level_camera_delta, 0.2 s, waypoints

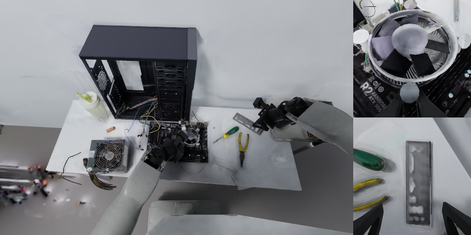R 403 773 374, -30 93 21, 60 1 80, 70. L 26 816 257, 52 71 48, 68 0 -74, 15. Base. Head 0 64. Camera 864, 0 89 45, 100 0 0

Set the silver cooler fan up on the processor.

R500500500500500500502 L500505499500500500485 B500500500
